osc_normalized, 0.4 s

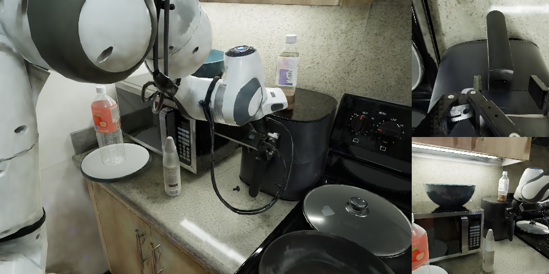R 661 -16 188, 39 -3 -92, 6 100 0, 59. Camera -13 -332 618, 70 54 -46, 61 -79 0

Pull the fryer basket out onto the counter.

[-0.002, 0.001, 0.002, 0.000, 0.000, 0.000, -0.35]
